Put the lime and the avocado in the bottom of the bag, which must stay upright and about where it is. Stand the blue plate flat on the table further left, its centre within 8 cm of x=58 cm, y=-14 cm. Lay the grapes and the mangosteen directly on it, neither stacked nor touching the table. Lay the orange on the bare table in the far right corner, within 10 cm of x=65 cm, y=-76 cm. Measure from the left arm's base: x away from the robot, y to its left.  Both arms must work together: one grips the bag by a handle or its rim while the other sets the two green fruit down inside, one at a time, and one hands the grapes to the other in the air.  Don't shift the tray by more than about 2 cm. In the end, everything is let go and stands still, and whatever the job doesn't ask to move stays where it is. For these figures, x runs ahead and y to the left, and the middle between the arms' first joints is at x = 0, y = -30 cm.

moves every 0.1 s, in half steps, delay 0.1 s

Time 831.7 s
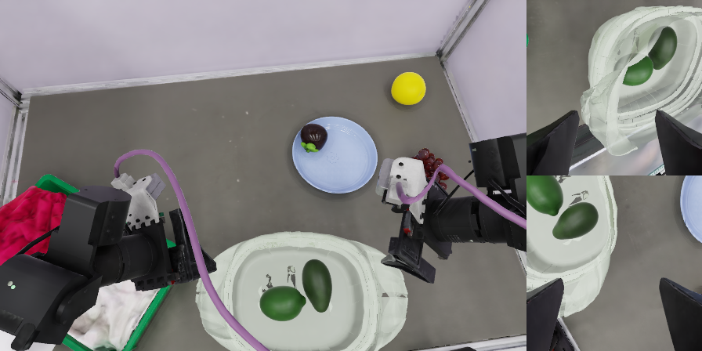C568 R550639277440578518537507593085 L473647265547583528585448511065

R628534599488548470500 L559512653484468493479
R630536600488548470500 L568512658491464494488
R632538600490548471500 L583530649491460494484
R635540603492550471500 L599546639491460494491
R632550590493548473500 L615560618493458493491
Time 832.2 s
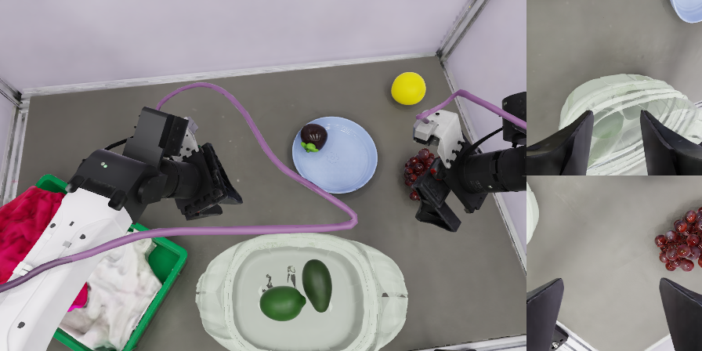C568 R574647296462589525565507576085 L485655294543587525581451530038

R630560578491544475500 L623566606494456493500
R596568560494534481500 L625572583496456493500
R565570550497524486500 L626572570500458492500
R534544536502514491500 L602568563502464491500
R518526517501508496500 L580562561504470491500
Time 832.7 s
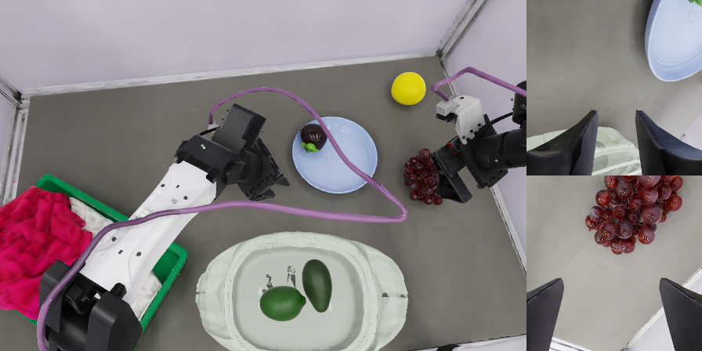C568 R592660308479594527581501559085 L509673307538589526575454548033

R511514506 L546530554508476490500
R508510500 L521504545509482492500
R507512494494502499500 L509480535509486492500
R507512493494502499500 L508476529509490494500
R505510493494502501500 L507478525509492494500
